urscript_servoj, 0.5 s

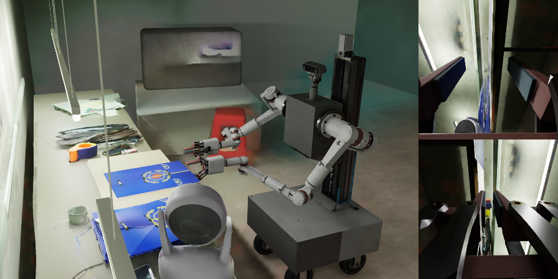R joints 139 -65 -138 -111 -15 66 -33, 707 -201 35, 100 4 0, 0 -1 100, 11. L joints -112 -108 148 -78 74 65 15, 768 6 19, 100 4 0, 0 0 -100, 61. Torso joints 231. Base. Camera 1437 1905 913, -36 -87 -34, -92 38 0
servoj([2.4324, -1.1405, -2.4097, -1.9456, -0.2701, 1.1575, -0.5724]) # right
rq_move(220) # right
servoj([-1.9505, -1.8778, 2.5848, -1.3586, 1.2847, 1.1269, 0.2624]) # left
rq_move(57) # left
set_torso([0.231])
set_base([0.000, 0.000, 0.0000])

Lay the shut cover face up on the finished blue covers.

servoj([2.4258, -1.1436, -2.4032, -1.9456, -0.2708, 1.1553, -0.5755]) # right
rq_move(224) # right
servoj([-1.9672, -1.8686, 2.5935, -1.3493, 1.2748, 1.1331, 0.2528]) # left
rq_move(186) # left
set_base([0.000, 0.000, -0.0003])
